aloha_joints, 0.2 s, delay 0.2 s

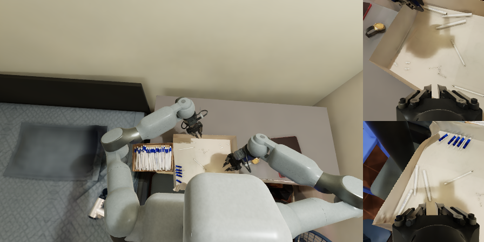R joints 4 15 -66 118 10 -12 -64, 246 -198 124, -23 31 -92, 89 46 -6, 21. L joints 1 -69 47 -79 9 -10 77, 421 -56 133, -24 -36 -90, -50 84 -20, 15. Camera 68 44 1289, 36 1 -93, 4 -100 1
[0.017, -1.202, 0.812, -1.376, 0.156, -0.181, 1.342, 0.17, 0.073, 0.257, -1.157, 2.054, 0.167, -0.203, -1.119, 0.23]

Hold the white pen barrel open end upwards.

[-0.020, -1.300, 0.936, -1.273, 0.165, -0.275, 1.314, 0.16, 0.029, 0.338, -1.201, 2.035, 0.087, -0.183, -1.085, 0.22]
